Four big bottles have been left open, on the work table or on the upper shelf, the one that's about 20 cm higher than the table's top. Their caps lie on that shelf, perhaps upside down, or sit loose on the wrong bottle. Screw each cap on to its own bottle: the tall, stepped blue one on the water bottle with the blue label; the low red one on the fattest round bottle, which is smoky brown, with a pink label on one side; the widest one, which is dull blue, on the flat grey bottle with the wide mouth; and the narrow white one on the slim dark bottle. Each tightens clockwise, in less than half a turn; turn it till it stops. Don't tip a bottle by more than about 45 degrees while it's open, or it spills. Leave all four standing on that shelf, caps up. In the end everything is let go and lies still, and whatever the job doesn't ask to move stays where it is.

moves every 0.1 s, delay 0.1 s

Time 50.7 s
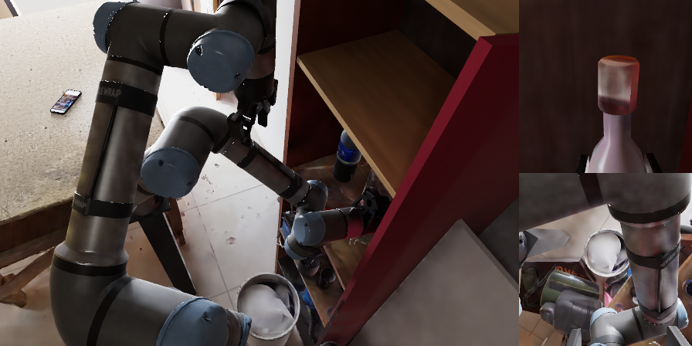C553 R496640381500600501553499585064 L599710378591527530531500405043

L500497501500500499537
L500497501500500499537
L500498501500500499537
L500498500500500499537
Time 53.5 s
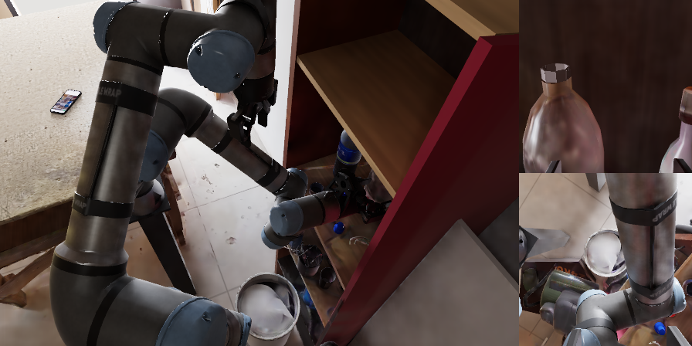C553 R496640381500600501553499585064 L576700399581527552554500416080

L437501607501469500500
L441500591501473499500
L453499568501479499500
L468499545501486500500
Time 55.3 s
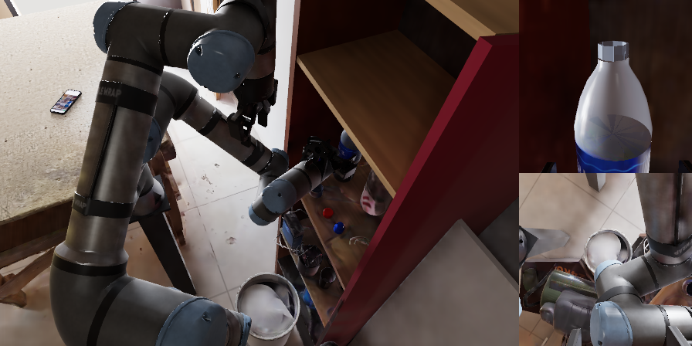C553 R496640381500600501553499585064 L561700428564526572575500434086

L515501516
L516501517
L517501518
L517501518
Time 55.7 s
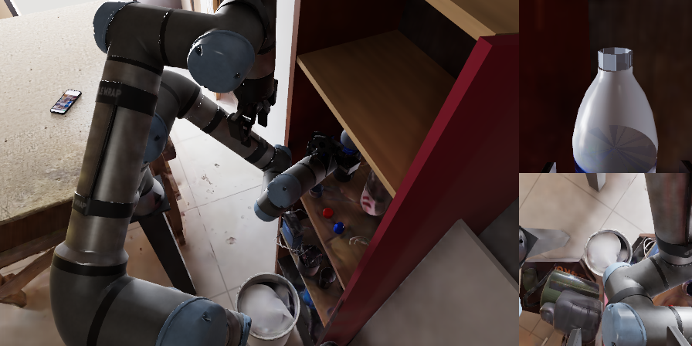C553 R496640381500600501553499585064 L565700432564526572575500434086

L517501518
L517501519
L514502516
L515502516
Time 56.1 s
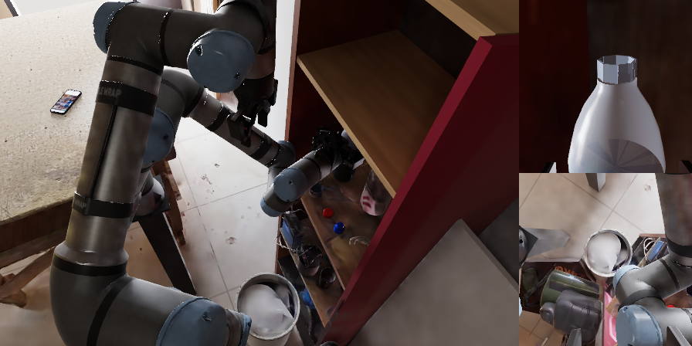C553 R496640381500600501553499585064 L568700436564526572575500434086

L515502516
L516502516
L515502515
L511502511500500500460
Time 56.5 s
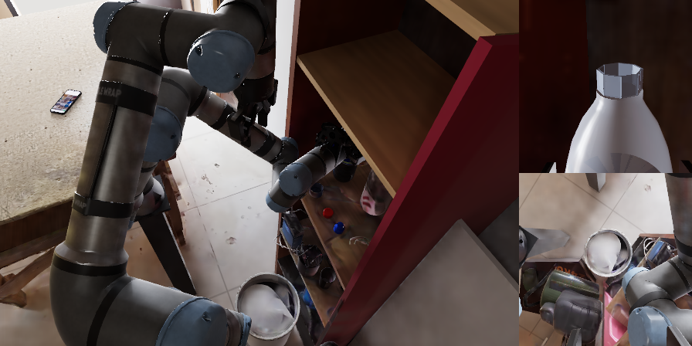C553 R496640381500600501553499585064 L571700440564526572575500434086

L508502507500500500460
L505502504500500500460
L503502502
L502502501500500500460
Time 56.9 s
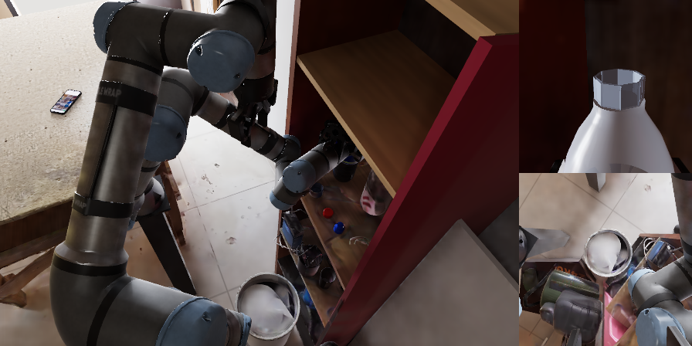C553 R496640381500600501553499585064 L573700442564525572575500434075

L501502500500500500460
L501502500500500501460
hold
hold
hold
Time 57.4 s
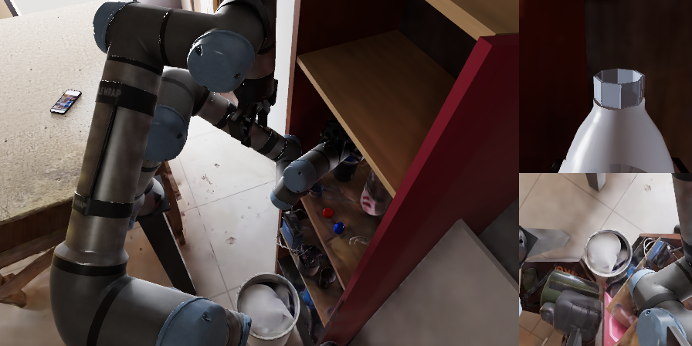C553 R496640381500600501553499585064 L573700442564525572575500434075

hold
L499494499
L498486497
L491472490
L485459483
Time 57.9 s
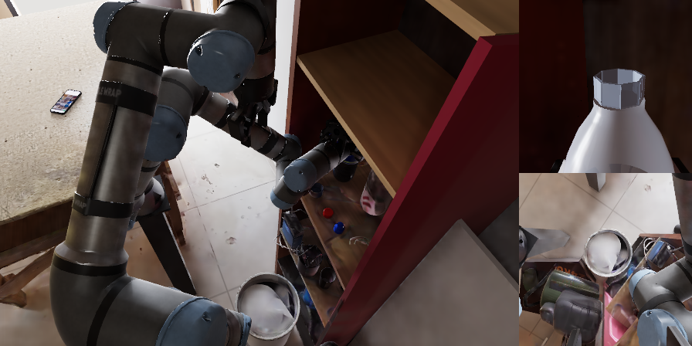C553 R496640381500600501553499585064 L573699442564526572575501434075

L482456480
L481460479
L485471484
L489482489
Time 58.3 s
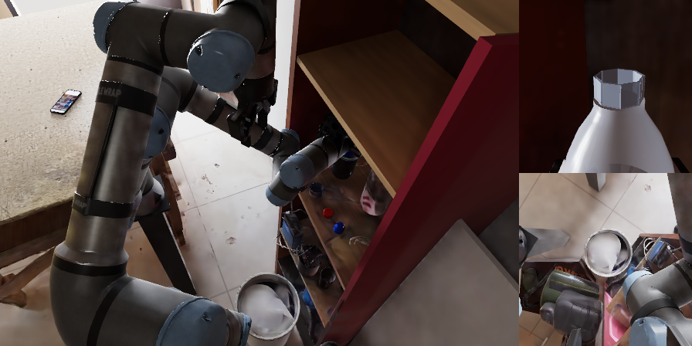C553 R496640381500600501553499585064 L569688437564526572575501434075

L493489493
L496494496
L497496498
L498497498
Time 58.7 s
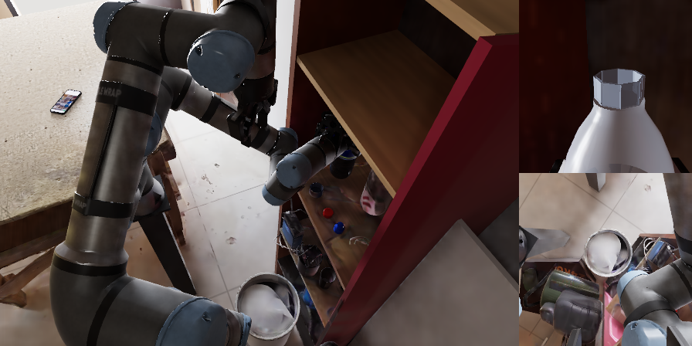C553 R496640381500600501553499585064 L568687436564526572575501434075

L498498499
hold
hold
hold
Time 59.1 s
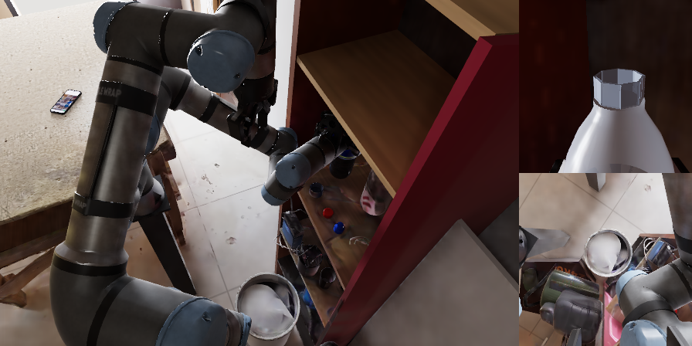C553 R496640381500600501553499585064 L567686436564526572575501434075

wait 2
L494500497500501500490
L475498490500503500490
L449497482499507499490
L422497474499510499490
L404500471500511500490
L400503472500512500490
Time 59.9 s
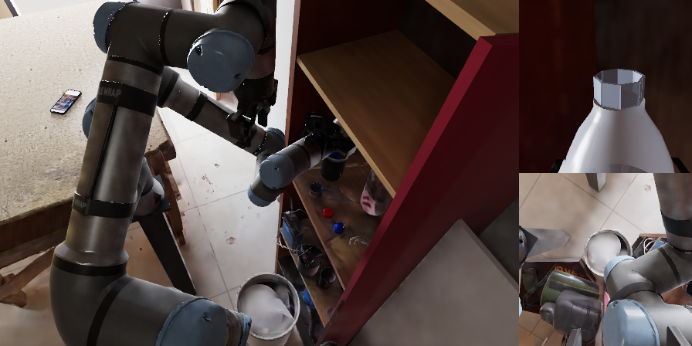C553 R496640381500600501553499585064 L554685431568526568571500429075

L415505478500510500490
L440504485500507500490
L463503491500504500490
L481502495
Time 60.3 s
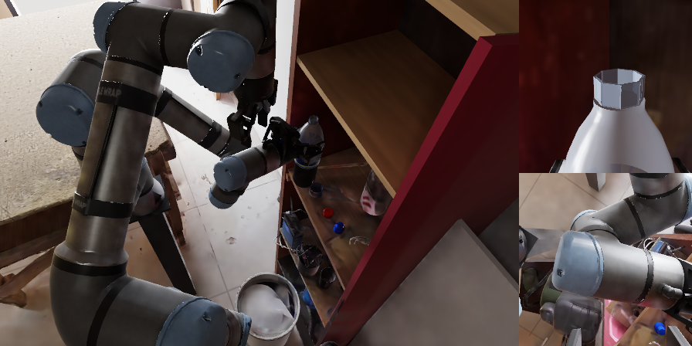C553 R496640381500600501553499585064 L535686426573526563565500424075

L491501498
L496500499
hold
hold
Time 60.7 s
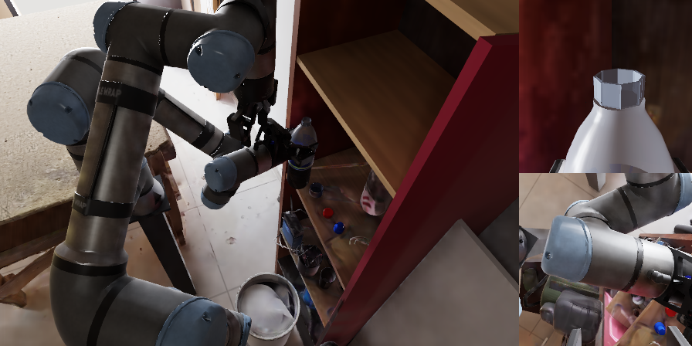C553 R496640381500600501553499585064 L533687425573526563565500424075

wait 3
L496501501500501500490
L480501503499505500490
L458504505499510501490
L433508505499515501490
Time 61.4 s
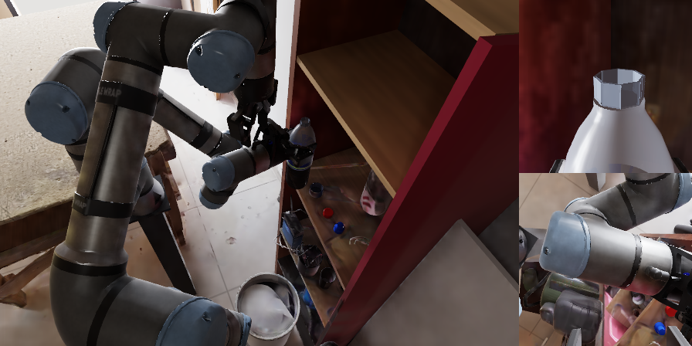C553 R496640381500600501553499585064 L530687425575526561563500422075

L411515501499519501490
L397523494500522500490
L394531487500523499490
L402534483501521499490
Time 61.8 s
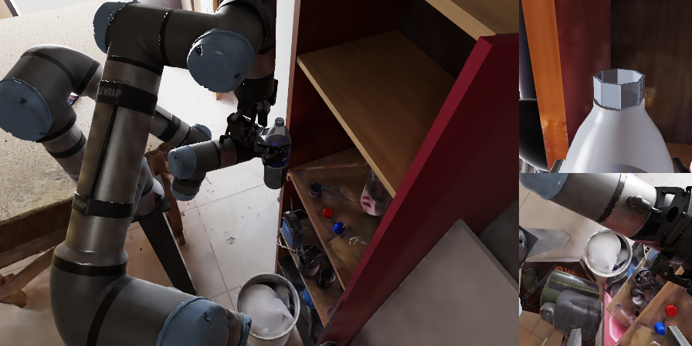C553 R496640381500600501553499585064 L506691425585527545547500412075

L423531483501517499490
L448523487501511499490
L470514491501507499490
L484508495500503500490
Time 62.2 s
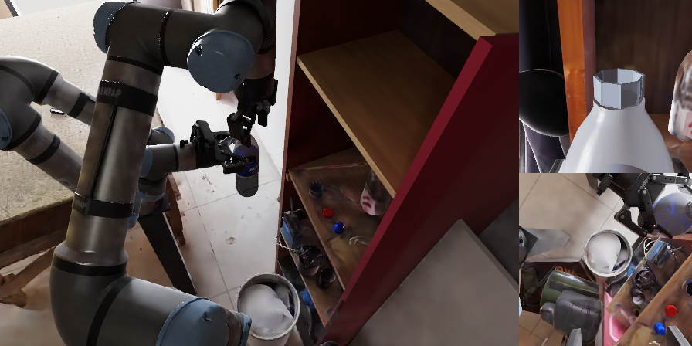C553 R496640381500600501553499585064 L492697421590526536537500407075

L493504498
L497502500
L499502500
hold
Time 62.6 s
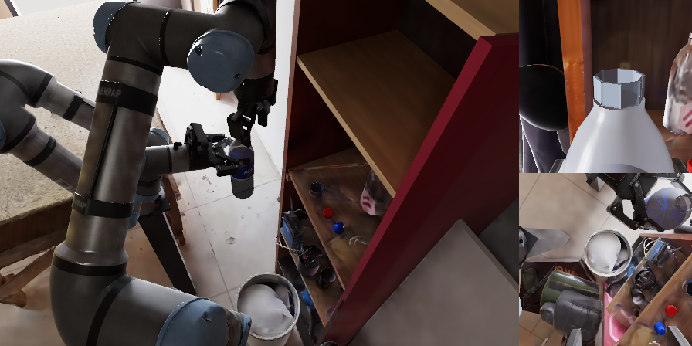C553 R496640381500600501553499585064 L490697421590526535536500407075

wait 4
R503504502
R509515507500502500500
R518533515499504500500
R530556522499507500500
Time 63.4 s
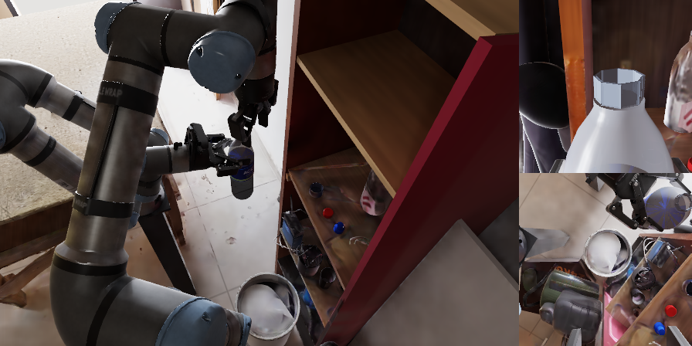C553 R497641382500600501553499585064 L490698421590527535537500407075

R541579526499510500500
R551602524500513500500
R557622517500515500500
R545600510500512500500
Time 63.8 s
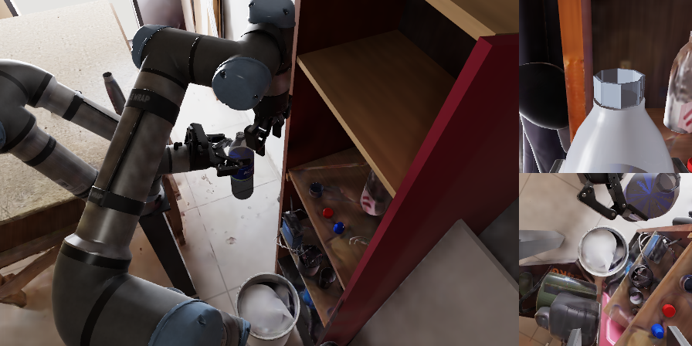C553 R507661388500600501560499580064 L490698421590527535537500407075

R546611500500513500500
R544619488499514500500
R535596487499511500500
R534606477499513500500
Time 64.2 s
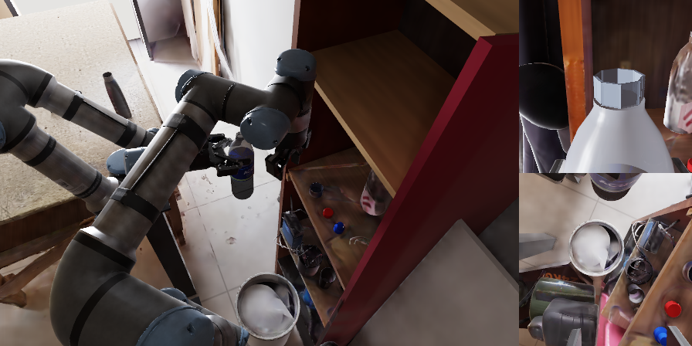C553 R519691388500600500570500572064 L490698421590526535537500407075

R530610468500513500500
R526614460500513500500
R521611455500513500500
R514596456500511500500
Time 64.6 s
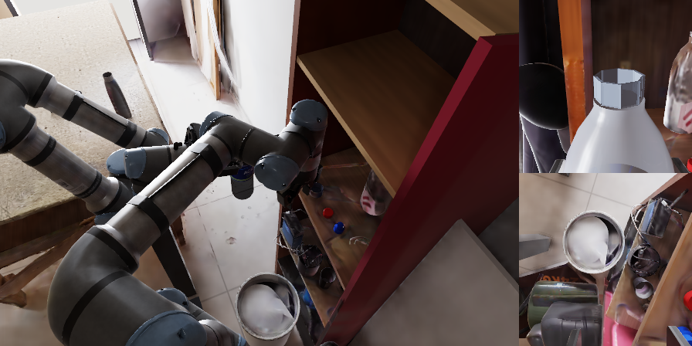C553 R526714381500600500576500565064 L490698421590526535536500407075

R508573463500509500500
R504547474500506500500
R502527484500504500500
R501514492
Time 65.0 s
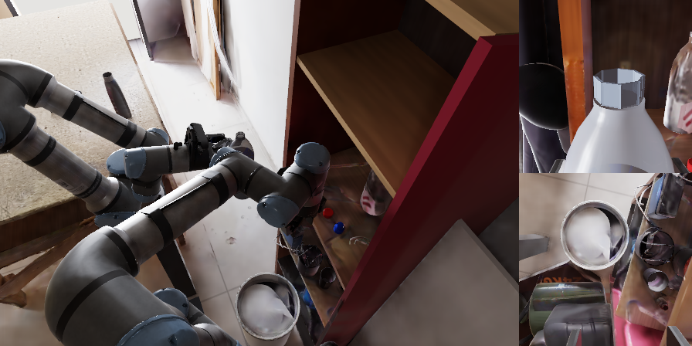C553 R528730373500600500580500560064 L490698421590526535536500407075

R501507496
R500504498
R500502499
hold
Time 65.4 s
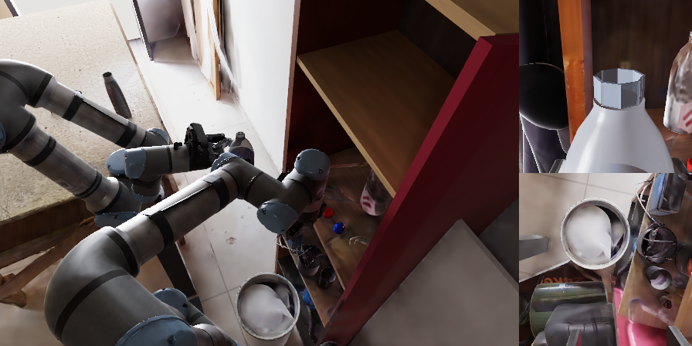C553 R528732372500600500581500559064 L490698421590526535536500407075

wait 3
R509499505
R531500516
R561504529
R589510538
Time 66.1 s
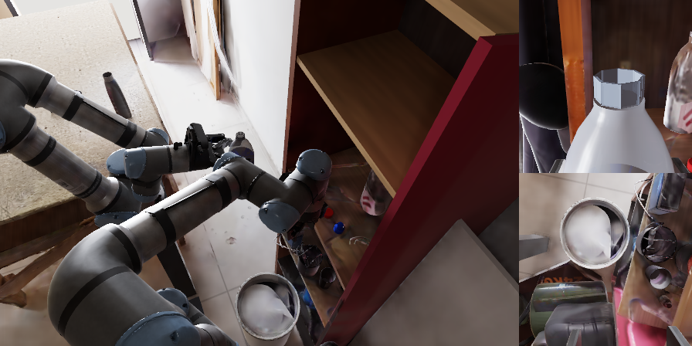C553 R532732374500600500581500559064 L490698421590526535536500407075

R602518540
R593520533
R568517522
R543511513
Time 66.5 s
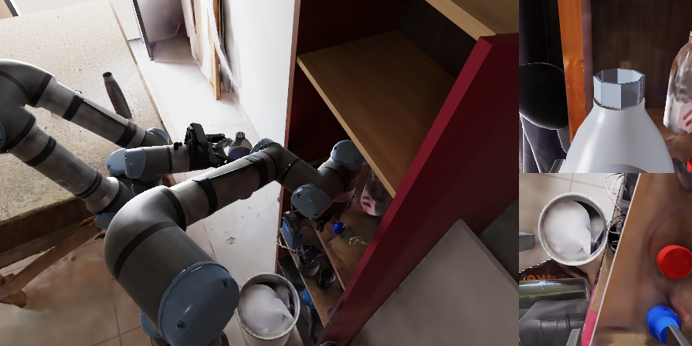C553 R555736383500600500581500559064 L490698421590526535536500407075

R523506507
R512502504
R506500502
R503500502
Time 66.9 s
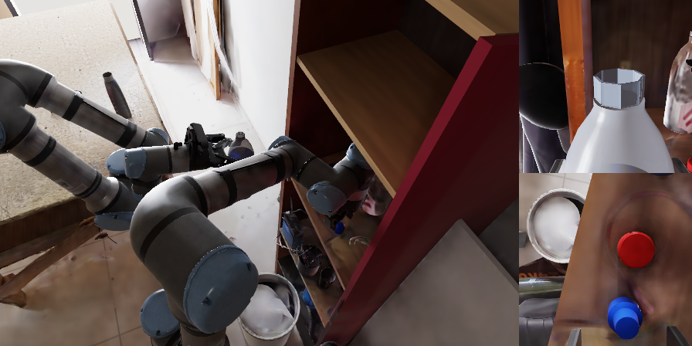C553 R559738384500600500581500559064 L490698421590526535536500407075

R501499501
hold
hold
hold
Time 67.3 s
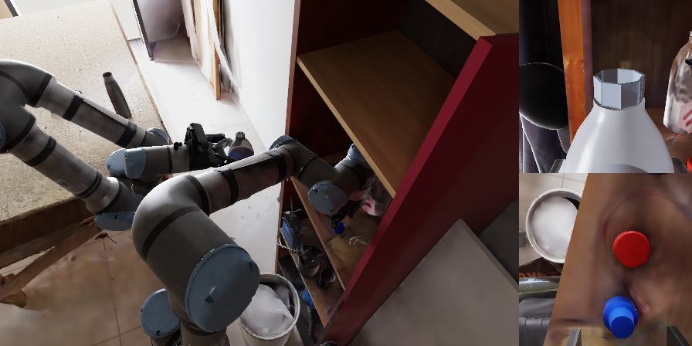C553 R560738384500600500581500559064 L490698421590526535536500407075

hold
R499506500500500500488
R499512500500500500489
R499518501500500500489
R499519501
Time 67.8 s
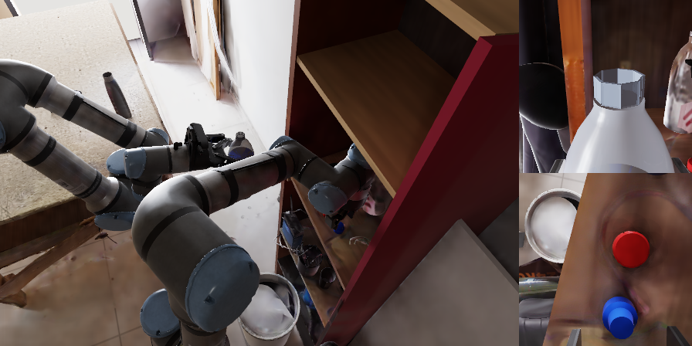C553 R560739385501600500581499559058 L490698421590526535536500407075

R499522500499500501491
R499523500
R499525500
R499523500
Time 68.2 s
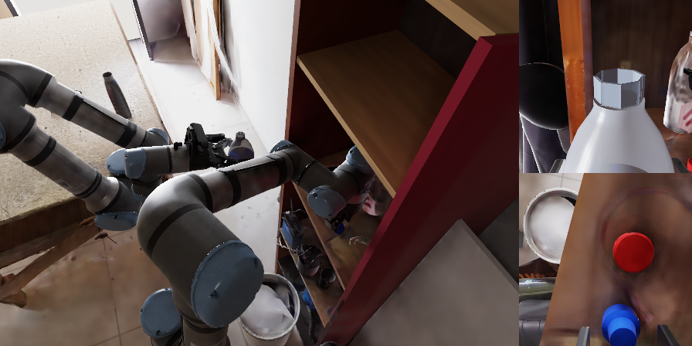C553 R560744385500600500581500559050 L490698421590526535536500407075

R500517500500500500460
R500512500500500500460
R499507500500500500460
R499505499500500500460
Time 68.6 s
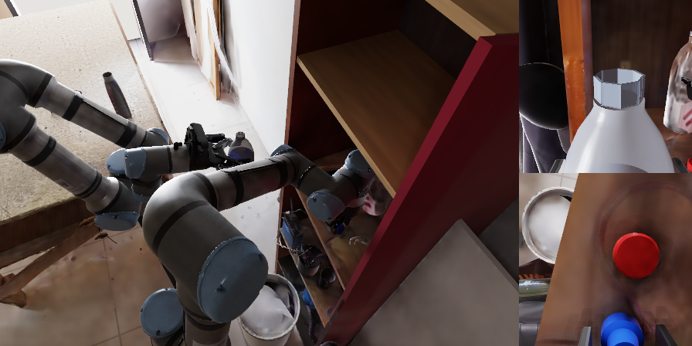C553 R560747385500600500581500559040 L490698421590526535536500407075

R499503499500500500460
R499503499500500501469
R499502499500500501469
R499501500500500501469
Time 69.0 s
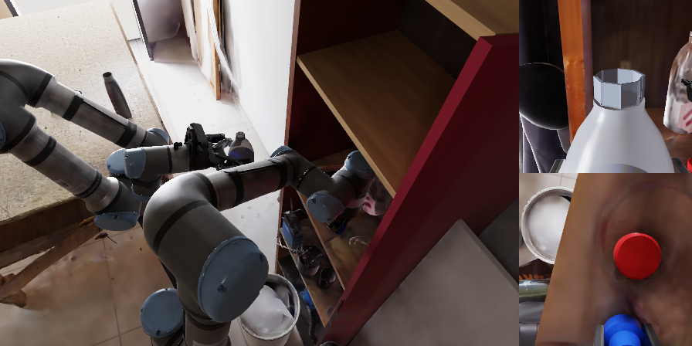C553 R560747385500600500581500559031 L490698421590526535536500407075

R499501500
R499501500
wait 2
R495495499499498500490
R491490499499497500490
R475479497499491500490
R461469496500485500490
R460469496500485500490
R463473496500485500490
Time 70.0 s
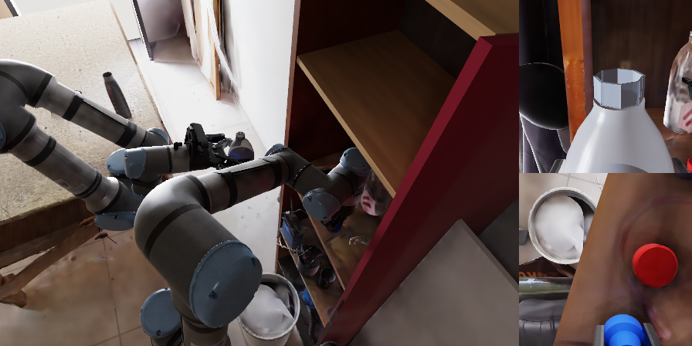C553 R553743384500600500576500565031 L490698421590526535536500407075

R468479497500488500490
R472484497500489500490
R475486498500490500490
R476487498500491500490
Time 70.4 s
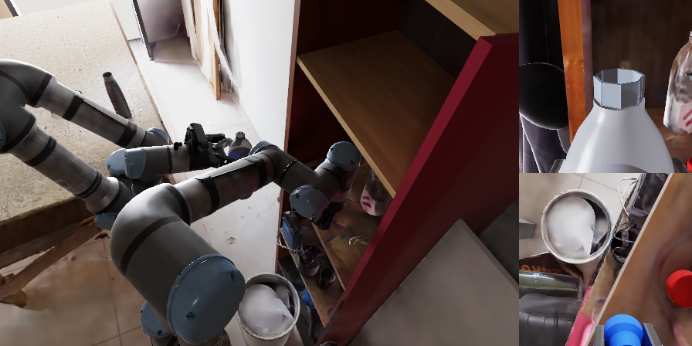C553 R545738383500600500568501573031 L490698421590526535536500407075

R477488498500491500490
R478488498500492500490
R465478502500486500490
R453467506501480500490
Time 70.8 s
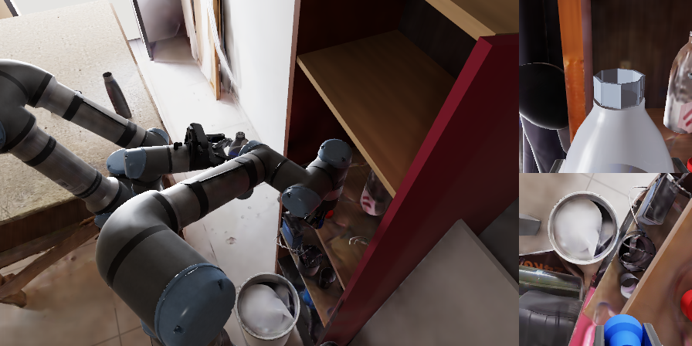C553 R540735383500600500563501578031 L490698421590526535536500407075

R445454516501474500490
R441444525501470500490
R441438532500468500490
R455449528500475499490
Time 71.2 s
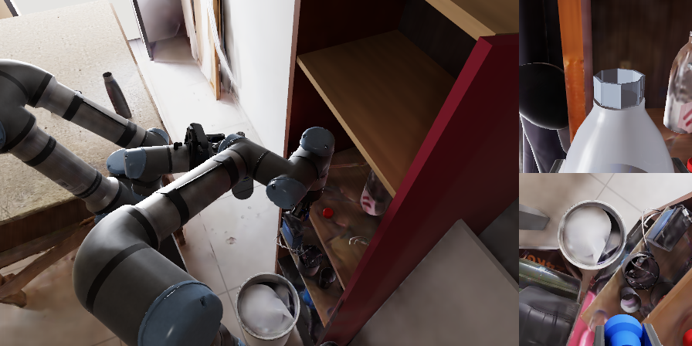C553 R525723388499600500542501591031 L490698421590526535536500407075

R456447530500474499490
R456445532500473499490
R452439536501471499490
R449433539501469500490
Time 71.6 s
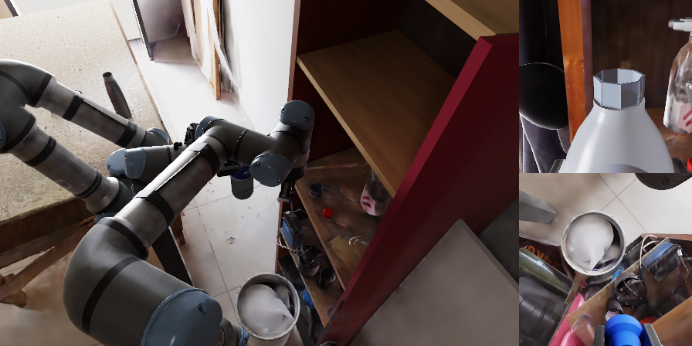C553 R516712395500600499524501597031 L490698421590526535536500407075

R460446530501476500490
R460444530500475500490
R462439528500474500490
R462430528500471500490
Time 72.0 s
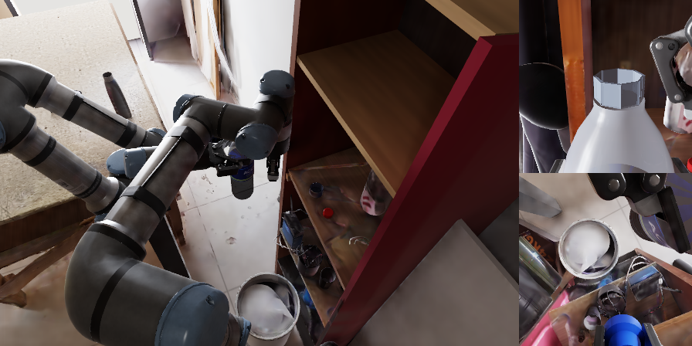C553 R505697404500600500499500600031 L490698421590526535536500407075

R463423528500469500490
R465420526500469500490
R474438519500476500490
R479455515500483500490
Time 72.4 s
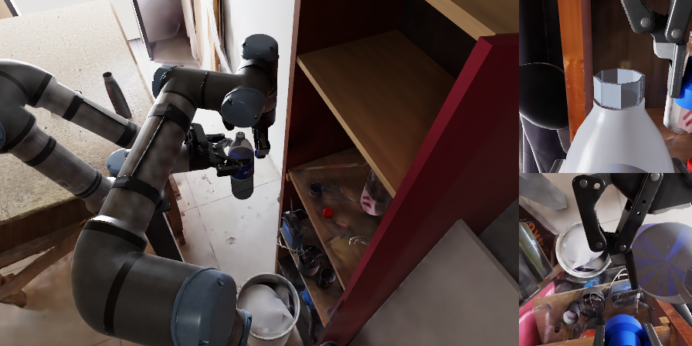C553 R497681410500600500477500597031 L490698421590526535536500407075

R483471512500489500490
R485481511501493500490
R486487510501495500490
R488490509501496500490
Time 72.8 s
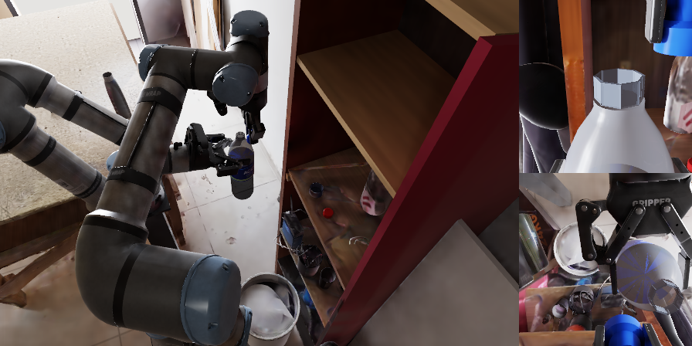C553 R493674412500600500468500595031 L490698421590526535536500407075

R489492508500497500490
R490493507
R491494507500498500490
R492494506
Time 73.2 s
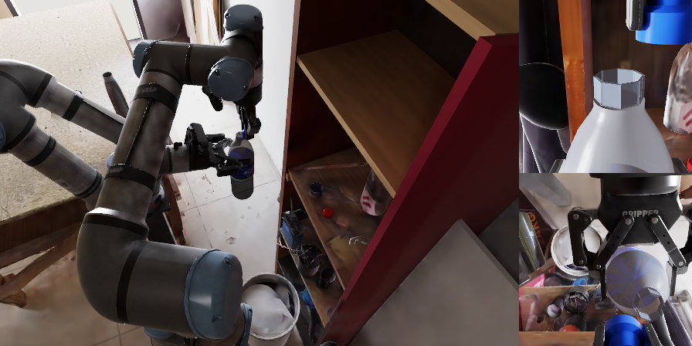C553 R490673415500600500465500594031 L490698421590526535536500407075

R493495506500498500490
R494495504
R495497504
R495498503
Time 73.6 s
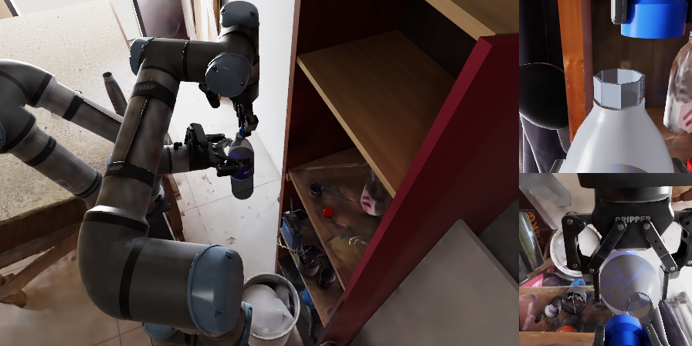C553 R489672416500600500464500593031 L490698421590526535536500407075

R495498503
R495499503
R496499503
R496499503
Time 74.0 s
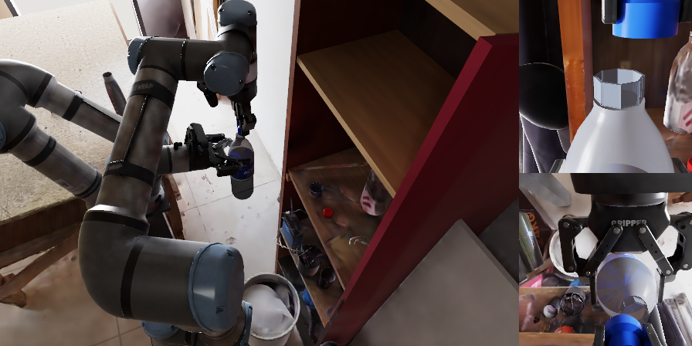C553 R488672416500600500464500593031 L490698421590526535536500407075

R497499503
R497499503
R497499503
R497499503
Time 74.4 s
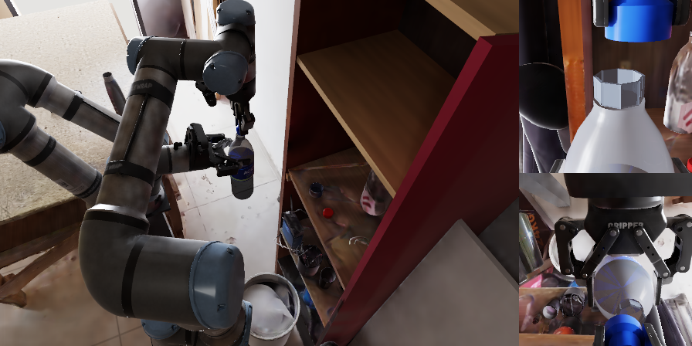C553 R487672417500600499464500593031 L490698421590526535536500407075

R496499503
R496499503
R496499503
R497499503
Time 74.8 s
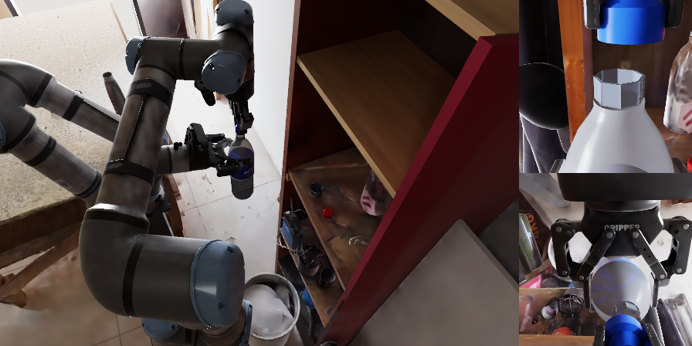C553 R486673418500600500464500593031 L490698421590526535536500407075

R497499503
R498499502
R498498501
R499498501
